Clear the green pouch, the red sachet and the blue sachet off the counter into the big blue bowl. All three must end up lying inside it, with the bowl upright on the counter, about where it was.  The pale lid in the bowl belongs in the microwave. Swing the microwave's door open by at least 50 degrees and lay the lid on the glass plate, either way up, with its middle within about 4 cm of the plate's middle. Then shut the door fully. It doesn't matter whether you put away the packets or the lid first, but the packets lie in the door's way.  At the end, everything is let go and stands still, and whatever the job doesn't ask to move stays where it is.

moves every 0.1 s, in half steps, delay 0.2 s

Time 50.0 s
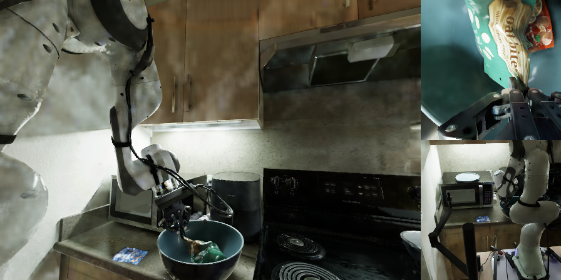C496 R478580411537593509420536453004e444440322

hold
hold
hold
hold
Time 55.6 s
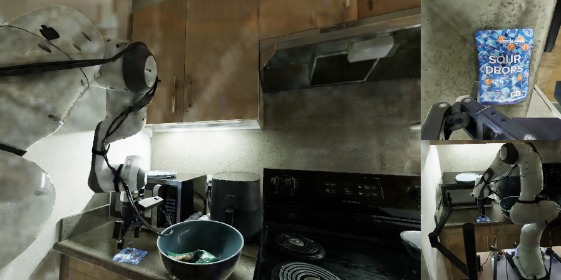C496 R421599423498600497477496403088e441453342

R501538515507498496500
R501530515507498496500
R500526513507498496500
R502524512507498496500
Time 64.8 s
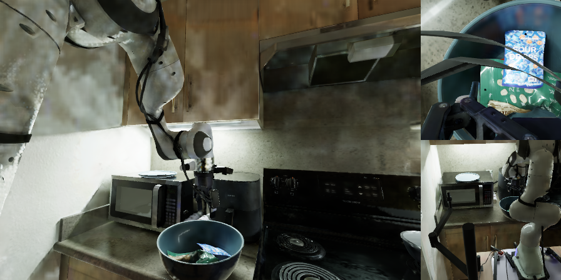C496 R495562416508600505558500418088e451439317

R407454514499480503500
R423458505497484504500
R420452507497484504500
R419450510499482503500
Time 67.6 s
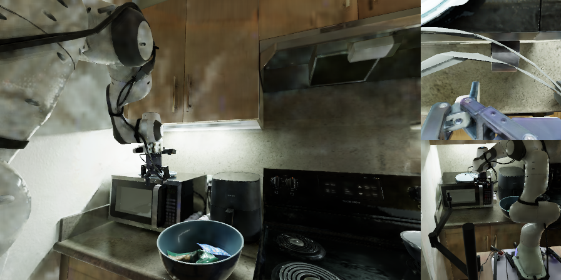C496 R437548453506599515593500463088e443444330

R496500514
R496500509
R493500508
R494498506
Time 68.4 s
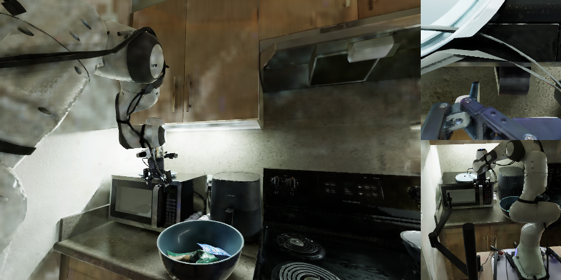C496 R438552458504599515593501464088e447449335

R488486495
R489484492
R489484492
R489486492
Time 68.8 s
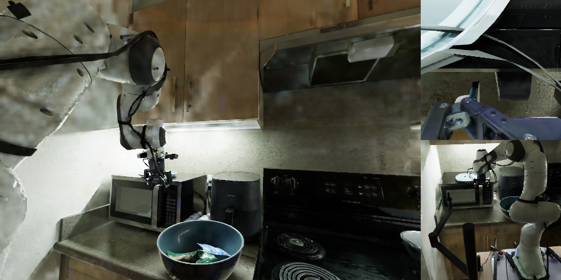C496 R438552458504599514593501463088e447449336

R490488494
R494492494
R500496496
R503498496
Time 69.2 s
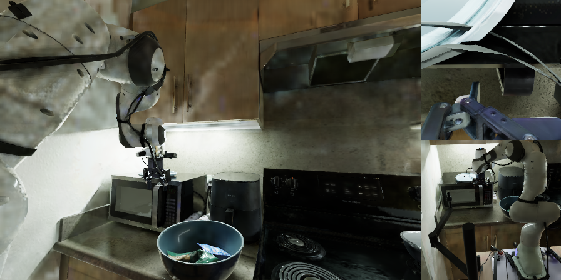C496 R436551458505599512593500463088e447449336

R503498496
R503498496
R503498496
R503498496
R503500496
R503502496
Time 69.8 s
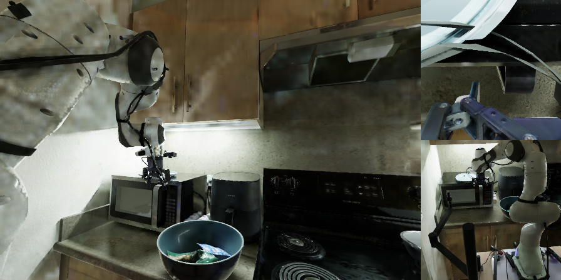C496 R436550458505599512593500463088e447449336

R503502496
R503502496
R501502497
hold
hold
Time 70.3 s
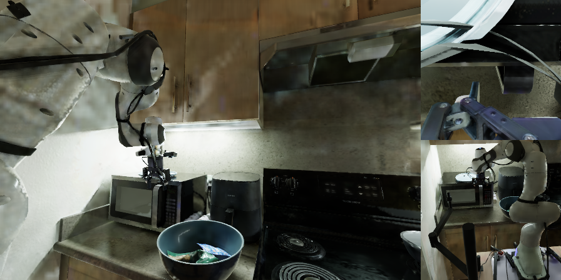C496 R437550457505599512593500462088e447449336

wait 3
R500500500500500500460
R500500500500500500460
R500502500500500500460
R498502501500500500460
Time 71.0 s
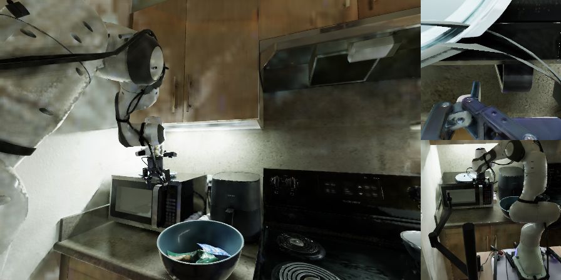C496 R437550457505599512593500462076e447449336

R498500501500500500460
R499500503502500499460
R499500503502500499460
R499500503502500499460
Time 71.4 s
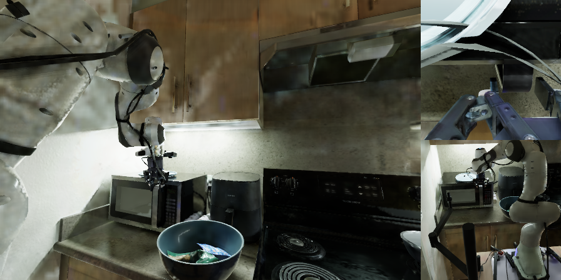C496 R437550457505599512593500463036e447449336

R504500500500500500469
R504502500500500500469
R504500500500500500469
R504500500
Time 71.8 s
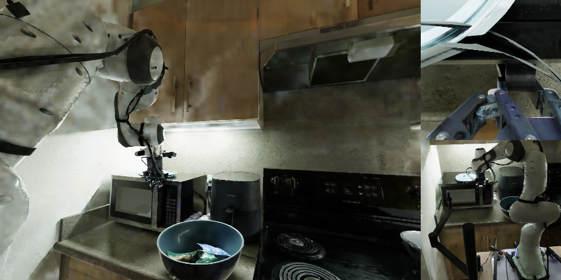C496 R436550457505599512593500462031e446448335

R504500500
R504500500
R504500500
R501500493500504500490
R496500484498506501490
R484500466496514502490
R472500449495520503490
R456500428493528504490
R445500416492532507490
R445500420492532507490
R438500420490532507490
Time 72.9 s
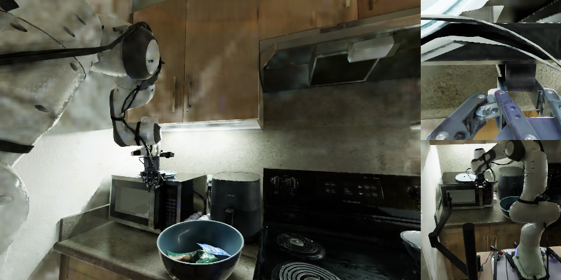C496 R432550451506599510589499454031e444446332

R433500418490534507490
R431500419490534507490
R422500419490536510490
R415500419490536510490
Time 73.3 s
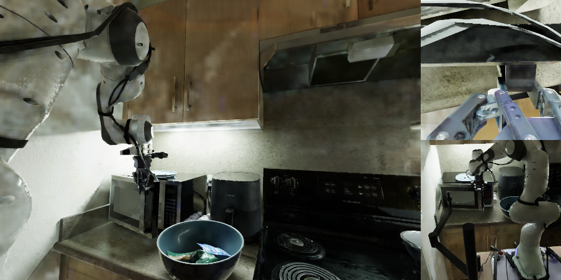C496 R424550441505600507581500442031e440442326

R415500423490534510490
R411500428490534510490
R407500430488536511490
R407500434489534513490
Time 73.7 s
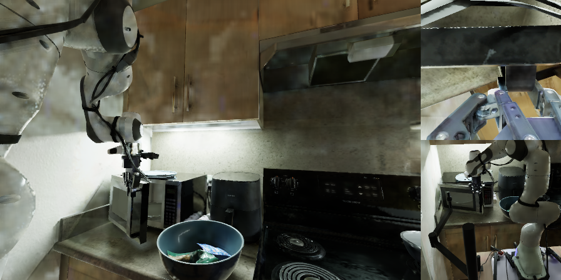C496 R414550431503600503571500429031e436439321

R402500437489534513490
R400500441491534512490
R400500445491534512490
R395500450491534512490
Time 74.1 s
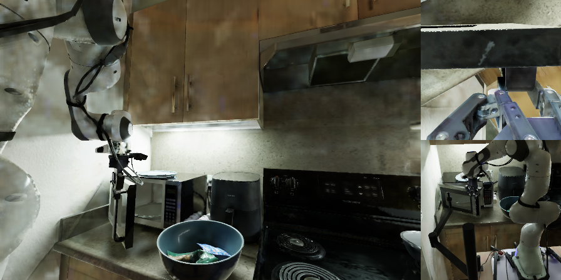C496 R402550424499600500559500419031e432438317

R393500453492534514490
R396500459492532514490
R391500463492534514490
R389500467494534515490
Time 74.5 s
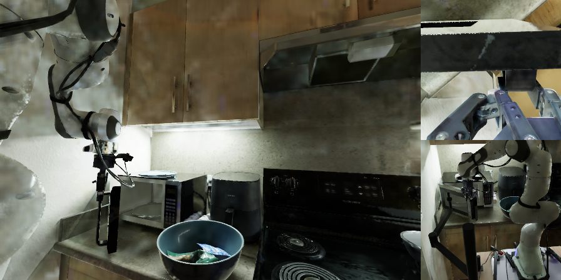C496 R390550418495600498545500411031e429437315

R389500472494532515490
R392500477494532515490
R399500482494528515490
R408500486495526512490
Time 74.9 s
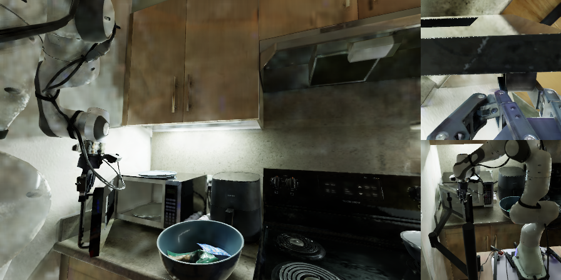C496 R377550414490600498531501405031e428437315

R417500490495522512490
R426500490495520512490
R440500494494516510490
R447500495494514510490
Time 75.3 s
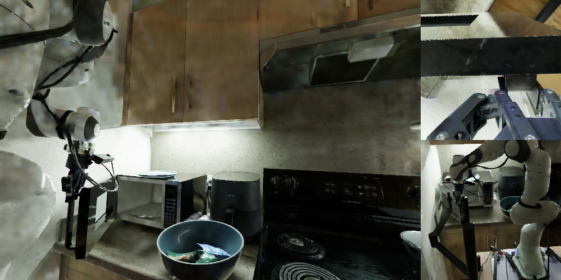C496 R368550413488599499521502402032e427437316

R450500495494512510490
R450500495494512510490
R448500496494514510490
R446500497492514511490
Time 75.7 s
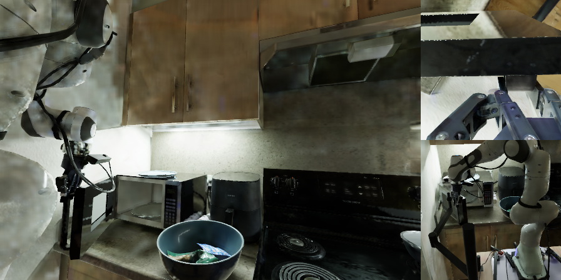C496 R365550412487599500518502402032e426437316

R446500497492514511490
R453500498494512510490
R460500497493510508490
R464500497493508508490
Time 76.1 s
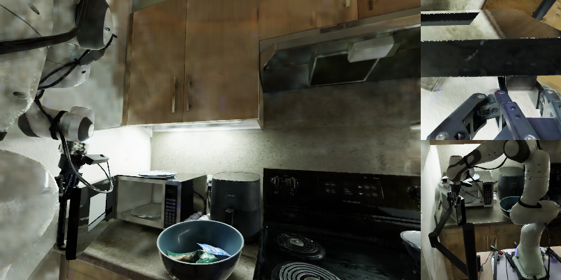C496 R362550412485599500515502401032e426438317

R467500498493508508490
R469500497493508508490
R469500497493508508490
R471500497495506507490
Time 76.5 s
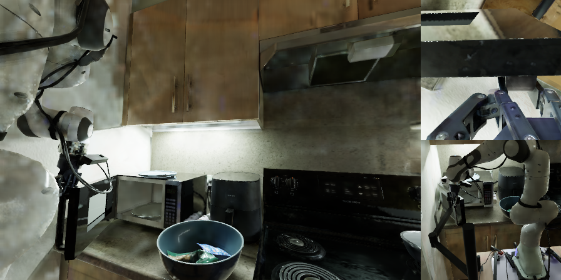C496 R361550412485599500514502401032e426438318

R480500497496504505490
R488500499
R495500498
hold
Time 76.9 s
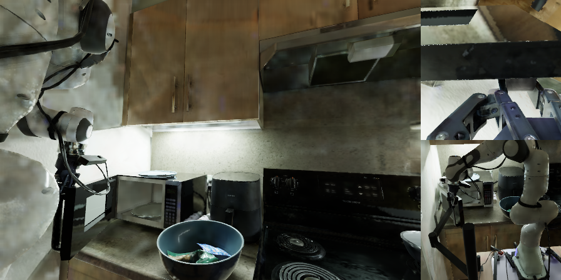C496 R357550412482598498510500400031e426438319

hold
hold
R502500499500496500514
R502500499500496500512
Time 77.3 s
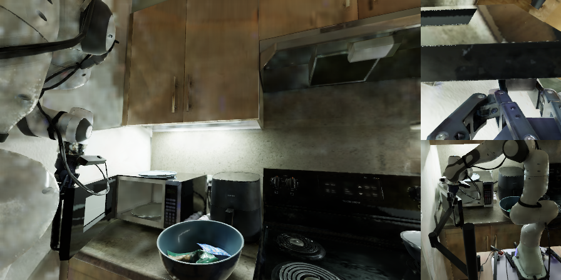C496 R357550412481598498509500400031e426439319

R502500499500496500512
R502500499500496500506
R501496502
R502494504
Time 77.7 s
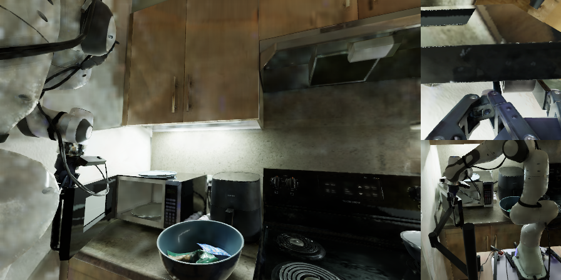C496 R357551411481598497510499401044e426439320

R502494504
R502494504
R503496501
R503498501
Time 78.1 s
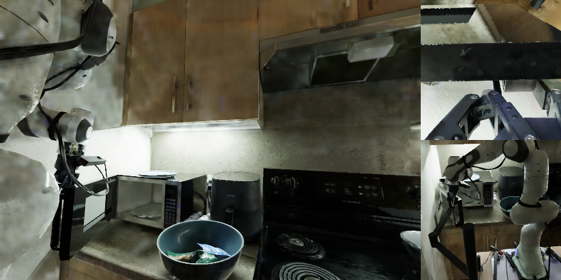C496 R357550412481598497511499401044e426439320

hold
R504452500
R507406501
R535386510512504496500
R562384518523510492500
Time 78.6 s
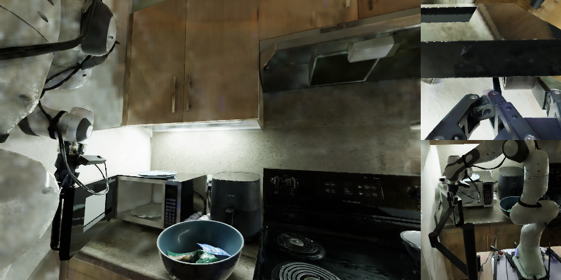C496 R357547412481598496512498401044e426438317

R587416521531514490500
R601446518533516489500
R607472517533516489500
R606484524535516490500
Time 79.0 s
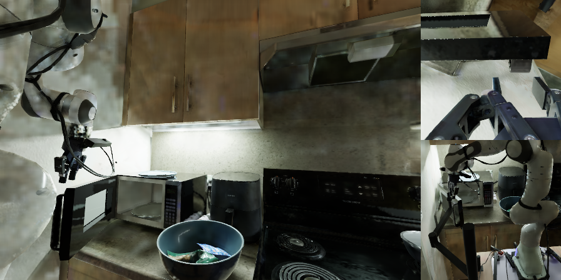C496 R364530417484598508507509401044e424435307

R607488529538516491500
R600490530538516491500
R597490536540518490500
R595490544539518488500
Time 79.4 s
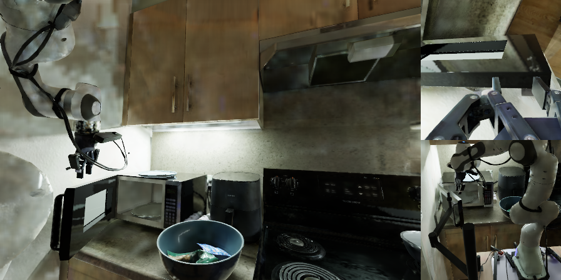C496 R379527422489596526500526404044e422433297

R588492545536516487500
R582498555536518487500
R575500566539518488500
R564504568537518489500
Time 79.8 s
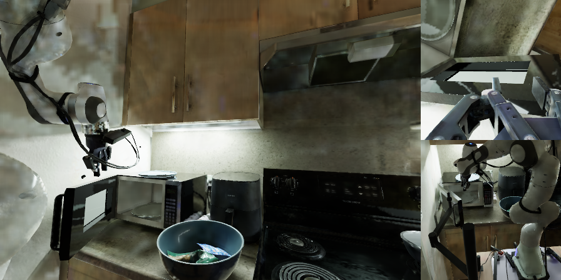C496 R392525430496590542496542409044e421433294

R555508572536518492500
R547512579536516494500
R542514582535516497500
R532514580532512501500
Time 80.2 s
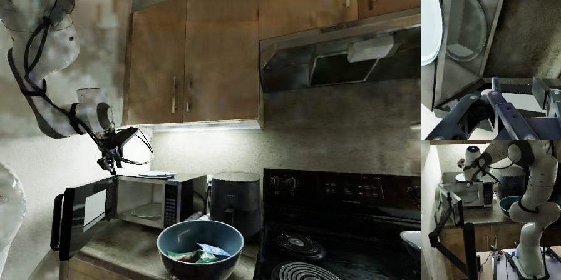C496 R402525441508581558493558419044e422434299

R517508566526508506500
R508502566525506509500
R499498553519504510500
R501500556521504509500
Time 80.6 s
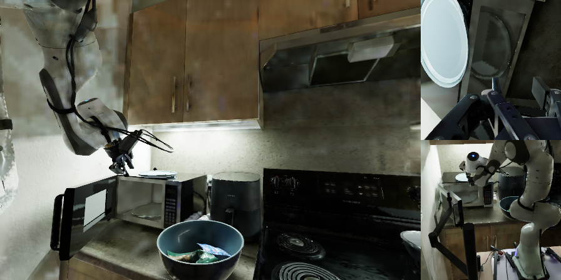C496 R409526450515573567491569428044e428435307

R497502545515504508500
R498506547515504508500e554516550
R494508544515504508500e544518547
R492510541515504506500
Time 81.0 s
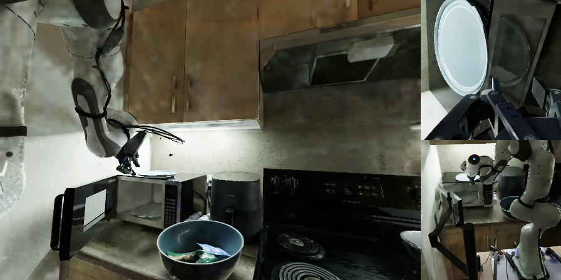C496 R413525456517567572489574434044e435436313

R489514533514502504500
R487514530512500505500
R486516524510500506500
R485516519507498505500
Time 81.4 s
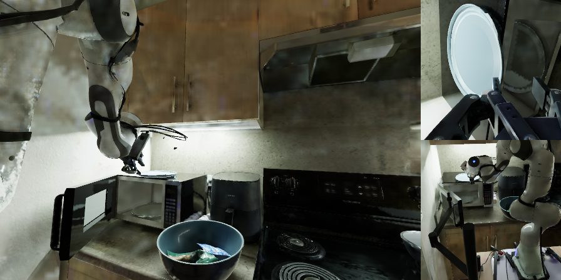C496 R416525462521561576488579440044e440438318

R484516518507498505500
R484516518507498505500
R484516516507498505500
R478516510503496505500
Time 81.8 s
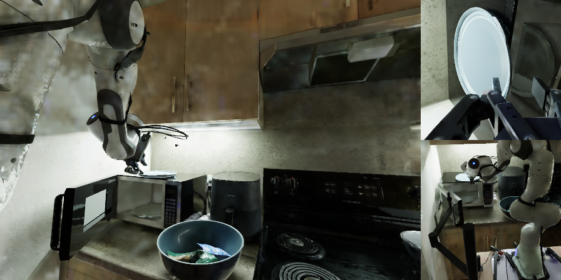C496 R418525465522558578487581443044e442439320

R475516504501496506500
R473516501501496506500
R474516498500496504500
R474516498500494504500
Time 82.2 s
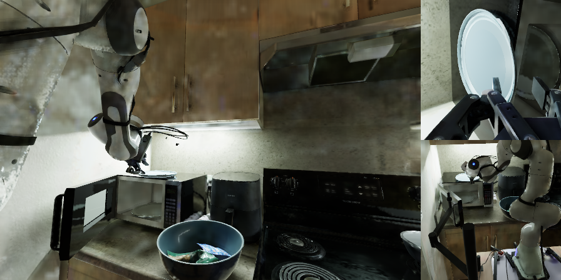C496 R418525466523557579486582444044e443440321

R475516495500494504500
R478514498500496504500
R485510497
R492506498
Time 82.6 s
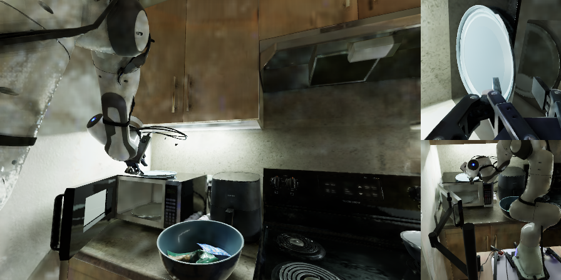C496 R416526466521558579486582444044e443440322

hold
hold
hold
hold
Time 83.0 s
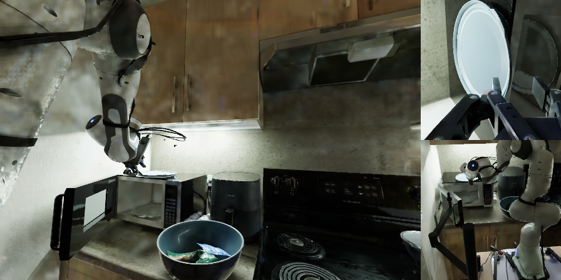C496 R415527466521558579486582444044e443440323

hold
hold
hold
hold
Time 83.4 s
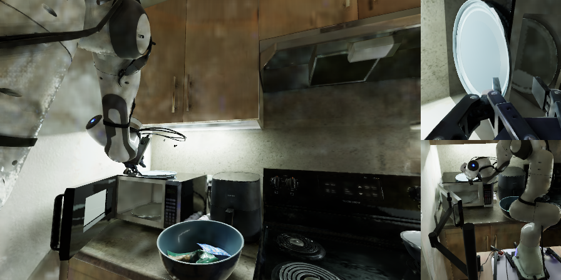C496 R415527466520558579486581444044e443440323

R507514521502500499490
R512526539502500499490
R512536551500500500492
R510544556
R506542553
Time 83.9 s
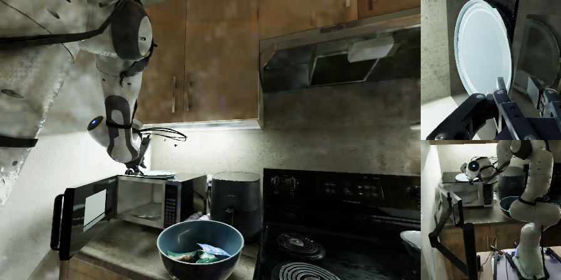C496 R417529469520557580487582445033e446443326

R503536548
R502526538
R502520533
R502516529
